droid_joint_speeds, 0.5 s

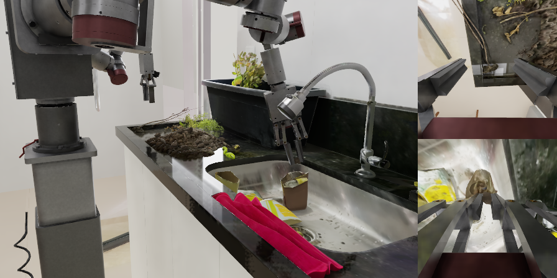R joints -8 79 15 -42 62 85 -19, 550 -227 35, 25 -12 -96, 87 -40 28, 15. L joints 34 48 -66 -115 -80 129 -68, 322 453 120, 3 -3 -100, -3 -100 3, 82. Camera -83 -1011 326, 41 88 -24, 91 -42 0

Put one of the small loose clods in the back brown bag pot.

[-0.04, 0.15, 0.05, 0.26, -0.06, -0.09, -0.08, 1.00, 0.00, 0.00, 0.00, 0.00, 0.00, 0.00, 0.00, 0.01]
